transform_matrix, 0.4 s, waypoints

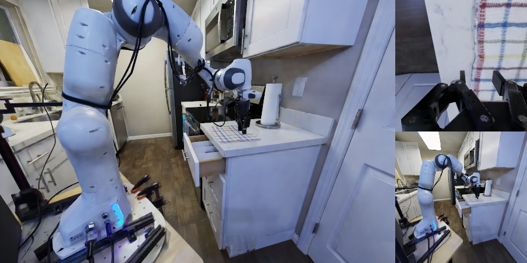R 620 -188 66, 7 -6 -100, 64 77 0, 46. Camera -57 -502 324, 68 65 -34, 68 -73 -2
matrix: -0.767 0.637 0.072 0.620 0.634 0.771 -0.062 -0.188 -0.095 -0.002 -0.996 0.066; gripper: 0.046

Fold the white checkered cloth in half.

matrix: -0.760 0.644 0.083 0.619 0.640 0.765 -0.075 -0.188 -0.112 -0.004 -0.994 0.015
